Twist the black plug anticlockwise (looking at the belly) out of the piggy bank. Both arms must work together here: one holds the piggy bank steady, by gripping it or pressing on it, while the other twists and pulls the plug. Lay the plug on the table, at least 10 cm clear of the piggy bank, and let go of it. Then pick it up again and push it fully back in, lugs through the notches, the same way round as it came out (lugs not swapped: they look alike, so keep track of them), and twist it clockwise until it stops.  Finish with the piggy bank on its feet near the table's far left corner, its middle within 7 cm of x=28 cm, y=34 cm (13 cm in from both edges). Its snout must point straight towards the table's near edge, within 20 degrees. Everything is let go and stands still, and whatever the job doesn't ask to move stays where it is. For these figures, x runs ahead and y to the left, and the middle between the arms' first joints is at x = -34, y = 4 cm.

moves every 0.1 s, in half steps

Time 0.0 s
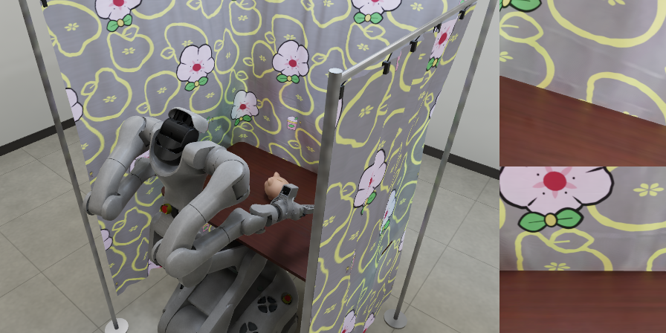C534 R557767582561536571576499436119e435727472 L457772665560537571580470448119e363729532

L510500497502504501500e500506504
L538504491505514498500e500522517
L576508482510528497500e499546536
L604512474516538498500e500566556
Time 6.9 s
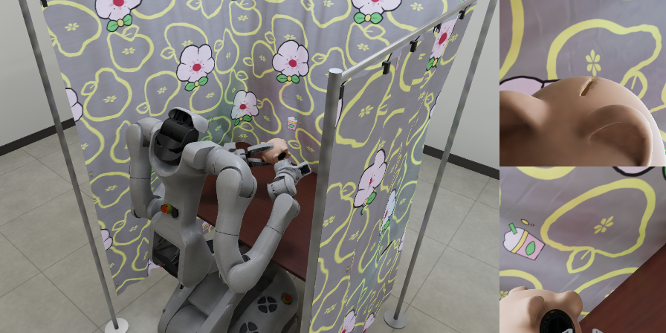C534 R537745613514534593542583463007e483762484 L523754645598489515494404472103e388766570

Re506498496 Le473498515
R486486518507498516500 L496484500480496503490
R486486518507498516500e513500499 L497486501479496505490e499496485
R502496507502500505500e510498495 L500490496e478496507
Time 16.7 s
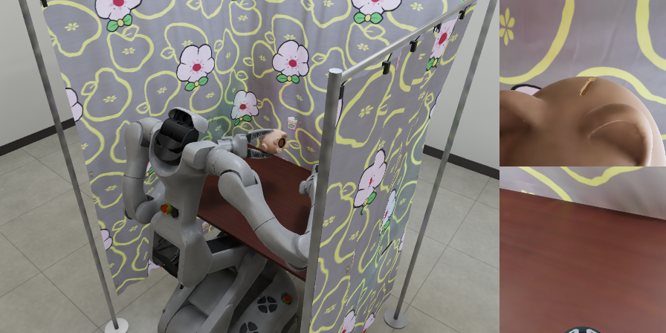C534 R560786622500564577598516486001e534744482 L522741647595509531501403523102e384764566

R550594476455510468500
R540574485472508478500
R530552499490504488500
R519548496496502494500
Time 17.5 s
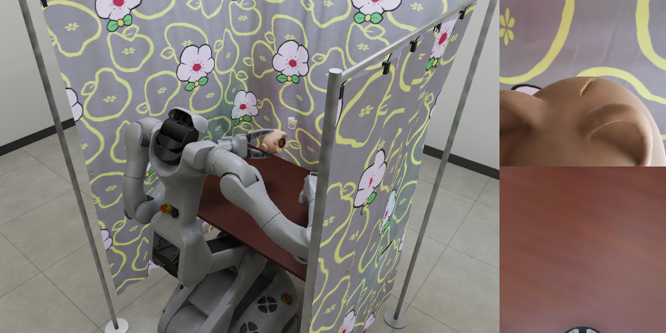C534 R565803620511575565598502481001e538744488 L522741647595509531501403523102e384764566

R507508494
R507508494
R505508493
R504508495
R503504497
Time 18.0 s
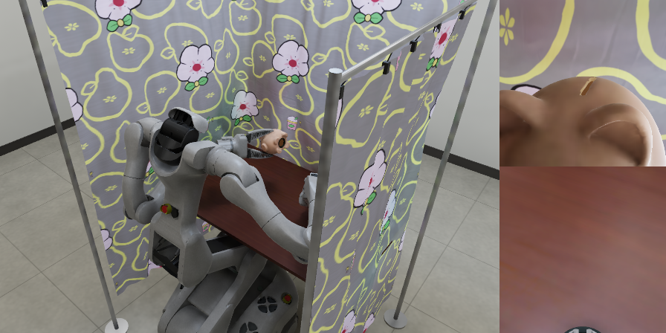C534 R565804620512575565598501481001e538744487 L522741647595509531501403523102e384764566

R504502500
hold
hold
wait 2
R500504500
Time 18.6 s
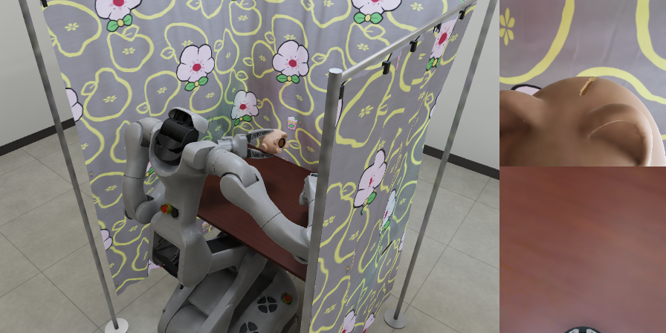C534 R566804620512576564598501480001e538744487 L522741647595509531501403523102e384764566

R500508500
R498510499
R497510501
R496512500
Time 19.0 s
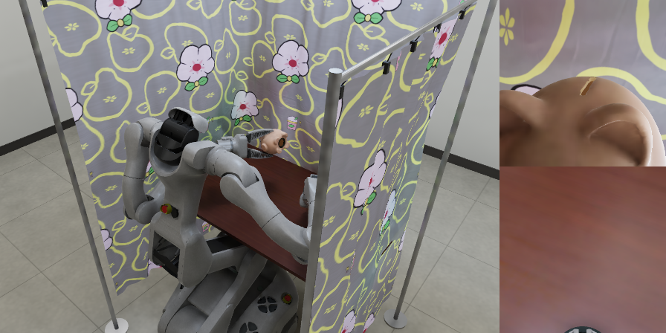C534 R566806620513575564598500480001e538744487 L522741647595509531501403523102e384764566

R496510500
R500500500
R500500500500500500500
R498500499
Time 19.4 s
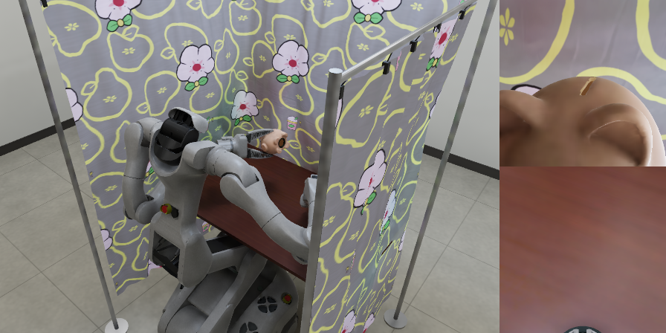C534 R567806620513575565598500480001e538744487 L522741647595509531501403523102e384764566

hold
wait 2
R496500499500500500514
R496498499500500500508
R498494499500500500505
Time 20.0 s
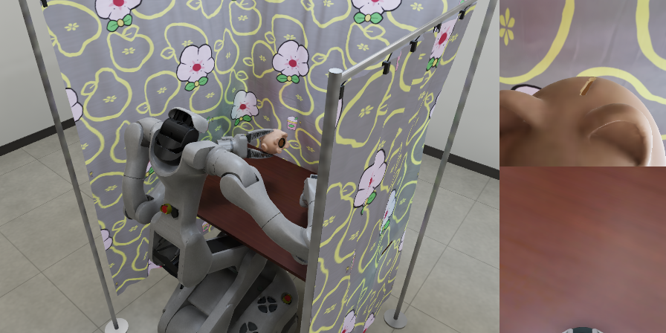C534 R567806620513575565598500480007e538744487 L522741647595509531501403523102e384764566

R500488500
R500476496500500500509
R500464494500500500509
R494468470500500500506
